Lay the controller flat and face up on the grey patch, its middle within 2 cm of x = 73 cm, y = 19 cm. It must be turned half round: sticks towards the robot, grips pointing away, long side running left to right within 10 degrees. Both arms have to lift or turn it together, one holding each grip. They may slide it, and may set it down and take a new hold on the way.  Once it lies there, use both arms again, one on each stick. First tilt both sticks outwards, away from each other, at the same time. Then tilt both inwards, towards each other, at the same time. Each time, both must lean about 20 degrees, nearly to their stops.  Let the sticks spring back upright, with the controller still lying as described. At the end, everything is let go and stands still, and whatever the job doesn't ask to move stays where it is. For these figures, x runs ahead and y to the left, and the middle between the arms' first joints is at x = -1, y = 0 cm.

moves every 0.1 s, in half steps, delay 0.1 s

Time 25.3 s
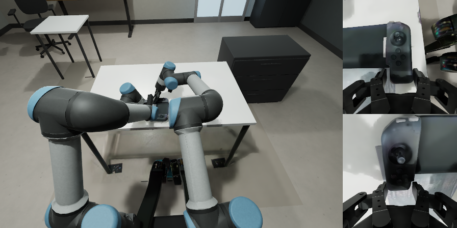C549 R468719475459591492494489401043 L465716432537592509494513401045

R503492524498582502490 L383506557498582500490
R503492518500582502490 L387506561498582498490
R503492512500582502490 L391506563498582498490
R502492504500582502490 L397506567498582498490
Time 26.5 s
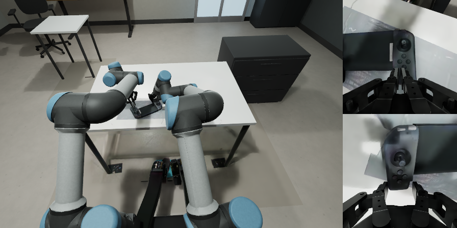C549 R468719477472591531412488455042 L431715459527593474412513455004

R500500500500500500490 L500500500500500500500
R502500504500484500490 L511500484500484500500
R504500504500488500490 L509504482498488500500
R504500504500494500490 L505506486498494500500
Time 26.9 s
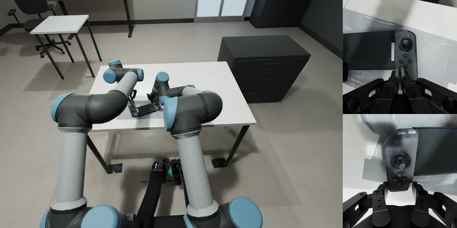C549 R468719476473591532409488460042 L429714462525593474409514461001

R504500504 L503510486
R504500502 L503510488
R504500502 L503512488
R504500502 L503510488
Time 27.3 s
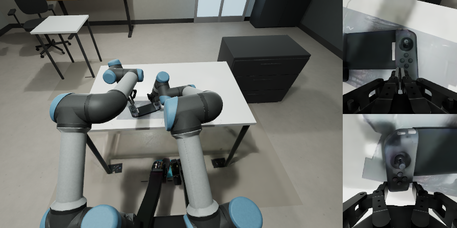C549 R468719477473591532410488458042 L430714461526593475410514459001

R504500502 L500508492
R504500502 L500506494
hold
hold
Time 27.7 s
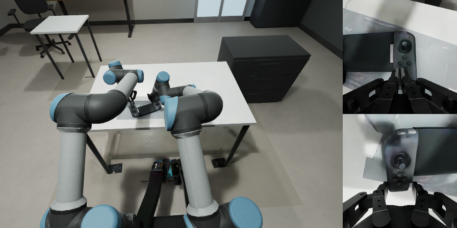C549 R468719477473591532410488458042 L430715460526593474410513459001

hold
hold
hold
R500500500500500500520 L500500502500500500540
R500500500500500500520 L500500502500500500540
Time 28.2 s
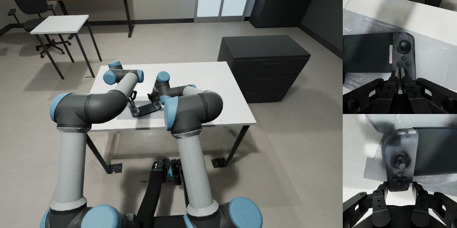C549 R468719477473591532410488458042 L430715460526593473410513459001

R500500500500500500520 L500500502500500500540
R500500500500500500520 L500500502500500500540
R500500500500500500520 L500500502500500500540
R500498500500500500507 L500502500500500500538
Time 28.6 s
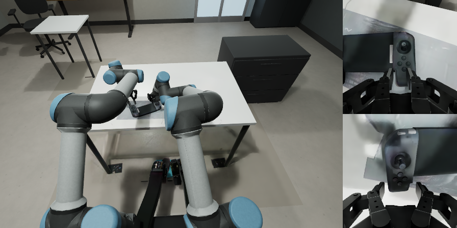C549 R468719477473591532410488458059 L430715460526593473410513459032

L500502500500500500523
L500502500500500500521
L500500500500500500517
L500500500500500500507
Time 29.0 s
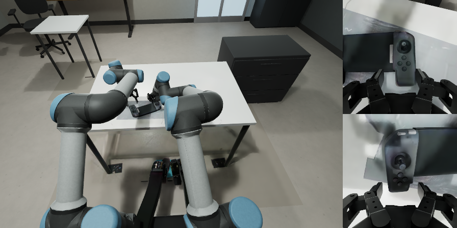C549 R468719477473591532410488459062 L430715460526593473410513459059

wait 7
R498500504 L498504500
R496500508 L494508500498498500500
R493506516502498500500 L490518500496498500500
R491512520 L486526499494496500500
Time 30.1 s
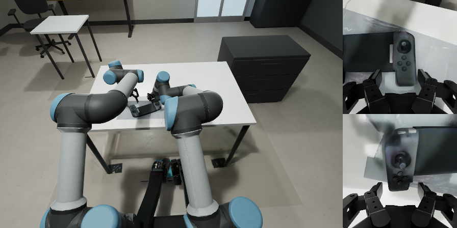C549 R468719477473591532410488458062 L430715460526593473410513459062

R491518520500496500500 L484534499494496500500
R491522518 L484538499492494500500
R493522512 L488536499494496500500
R496522506 L490532500
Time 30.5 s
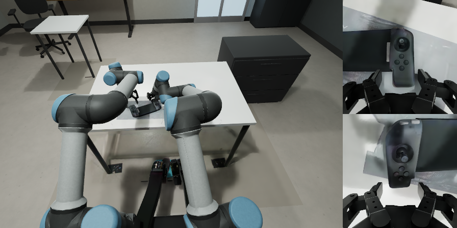C549 R467719480472591532410488457062 L429719460526592471410512458062

R498518502 L492522500
R498516500 L494514500
R498514498 L494508500
R498512498 L496504500
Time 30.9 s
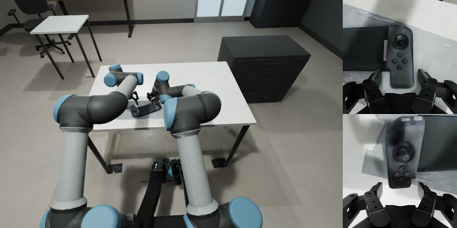C549 R467720481472591532411488457062 L428722460526592470411512457062

R498510498 L496502500
R498506498
R500504500
hold
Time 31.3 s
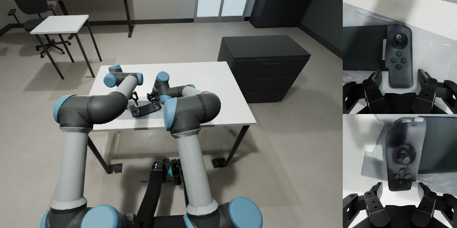C549 R467722480472591532411488457062 L428722460527592470411512456062

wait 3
R498496500 L498496506
R496498498502502500500 L498494510502504500500
R496498498502504500493 L495492512502504500492
R496498498502504500493 L493492514504506500492
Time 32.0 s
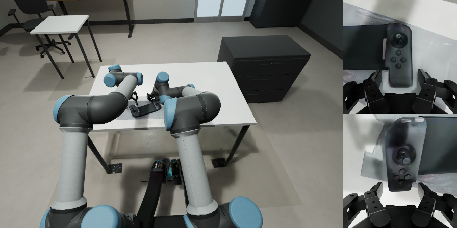C549 R467722481472591532411488457062 L428722460527592470411512457062

R496498496502504500489 L496494510502504500490
R496498496500502500489 L496496508
R498498496500502500490 L498498504500502500492
R498498496500500500494 L498500502500500500495
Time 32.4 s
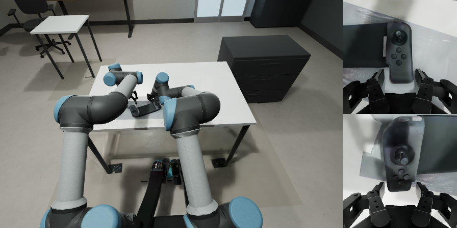C549 R467722480473590533410488458054 L427721462526592471410512458054

R500496498500500500494 L498500500500500500494
R500494500
R500494500500500500495 L498500500500500500495
R500496500
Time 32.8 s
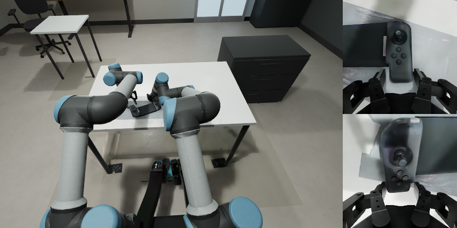C549 R466722480473590533410488458049 L427721462526592471410512458049

R500496500500500500495 L500498500500500500495
hold
R500498500500500500460 L500498500500500500460
R500498500500500500460 L502496500500500500460
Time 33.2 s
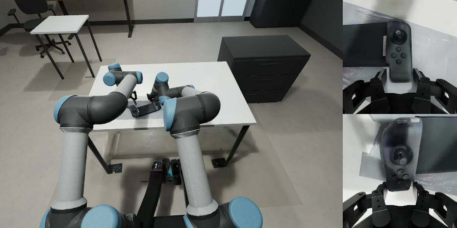C549 R466721480473590533410488458045 L427721462526592471410512458046

R500496500500500500460 L502494500500500500460
R500494500 L502490500
R500490502 L502488500
R500486502 L502484500
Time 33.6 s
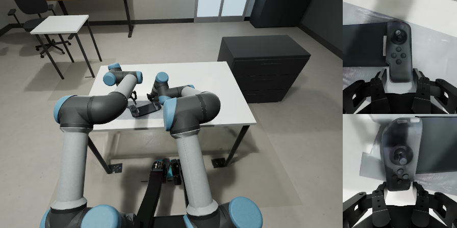C549 R466721480473591533410488458044 L427721462526592471410512458045

R500486502 L502484502
R500488502 L502486502
R500490502 L502488502
R500492504 L502490502
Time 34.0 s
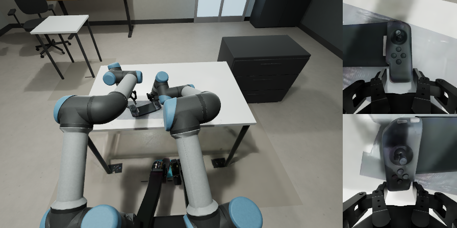C549 R466720480473591532410488458044 L427720462526592470410512458045

R500494504 L502492502
R500494504 L502492502
R500494504 L502492502
R500496502 L502494502
L502496502
hold
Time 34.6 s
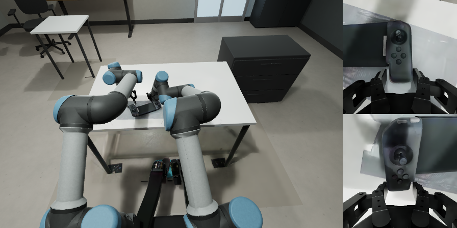C549 R466720480473591533410488458044 L427719462526592471410512458045

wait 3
R500502496500504500490 L498500502500506500490
R500502494500508500490 L496502506500510500490
R501502486500520500490 L491502514500520500490
R503504478498528500490 L487504519500530500490
R501506470498538500490 L485506525500538500490
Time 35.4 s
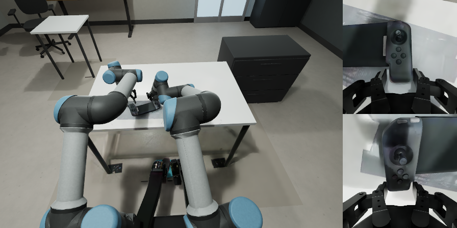C549 R466719480474590534409488461044 L426718463525592470409512462045

R502506464498544500490 L483506529498546500490
R500508462498548500490 L483508529498548500490
R500508460498548500490 L485508529498548500490
R498510464500540500490 L489510524498540500490
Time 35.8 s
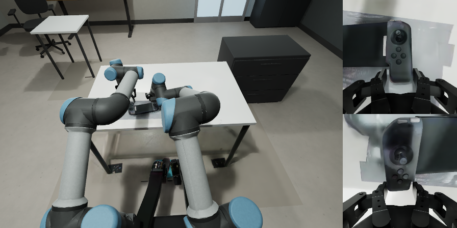C549 R467718476480590538403488477044 L424718466519592467403512478045

R499510470500534500490 L491512518498534500490
R499516478500522500490 L495516512498522500490
R499520484498514500490 L498522506498514500490
R500520490498508500490 L498522502498508500490
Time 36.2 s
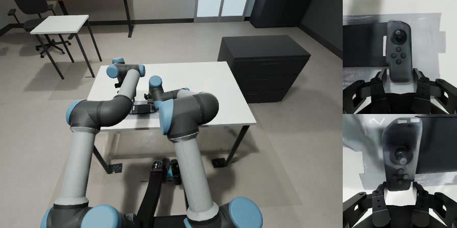C549 R466719473485590541401488492044 L423718469514592464401512492045

R500518492 L500520500
R500516494498502500519 L500518498498502500517
R500514494498500500519 L498516496498502500517
R500514496498500500519 L498514496498500500517
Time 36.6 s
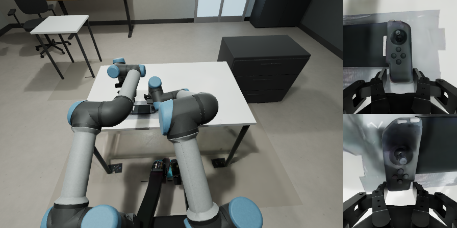C549 R466720473486590541401488494044 L423719470514592464401512494045

R498512496498500500519 L498514496498500500517
R498512496498500500519 L498514496498500500517
R500512496498500500506 L498512498498500500505
R500508496 L498508498
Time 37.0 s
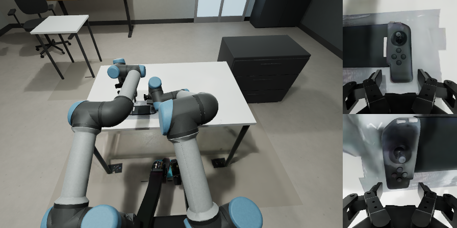C549 R466720472486590541401487494062 L423720469514592464401512495062

R500506498
hold
L498496502
L498494502
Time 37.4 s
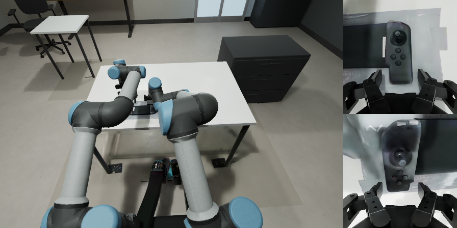C549 R466721472486591540401487494062 L423722469514592463401512495062

L500494502
L500496502
L500496500
L498498500
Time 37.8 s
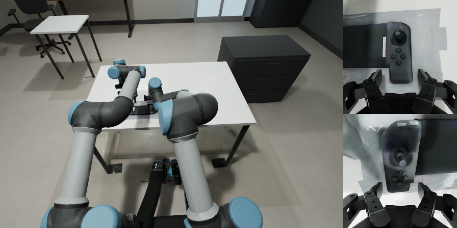C549 R466722472486591540401487494062 L423721469514592463401512495062

hold
R500486500 L500488500
R500474500 L500476500
R500448498 L500450496504500500500
R500424496498500500500 L500426494
R501420476480496505500 L501422474522498497500
R502422458464494508500 L504428454536494492500
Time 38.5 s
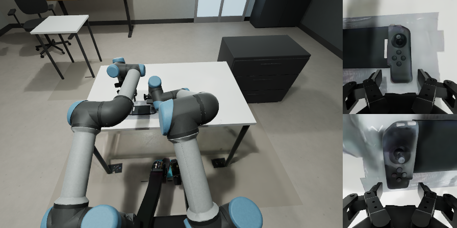C549 R466718471486591539401488494062 L423717469514592464401513495062

R505442440448492506460 L505450436550492494460
R507460428438492503460 L504470422560490497460
R509476426438492497460 L504484418560490503460
R511484428440492493490 L502494418558492509490
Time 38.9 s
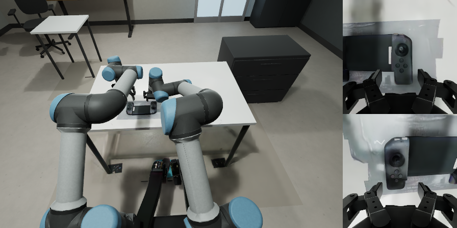C549 R466712465484597520401485494058 L423710464516597481401516494058

R511488440450494490464 L503498430548494510465
R510492452460494490478 L503498442540496510481
R507496470472496493493 L504498460526498507500
R505498482484498495500 L505498476516498505500
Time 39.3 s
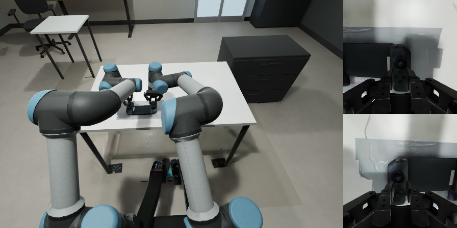C549 R467711457487599498401487495021 L423710455513599503401513494021

R502500492492498498500 L505498486508500502500
L504498494
L504498496
L504498498
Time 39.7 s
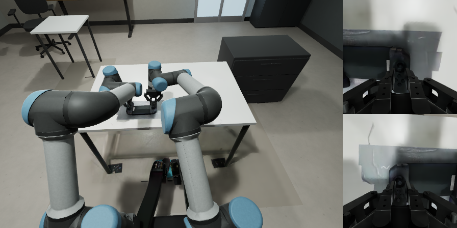C549 R468710455488599493401488494018 L423710453512599507401512494018

L504498498
L504498500
hold
hold
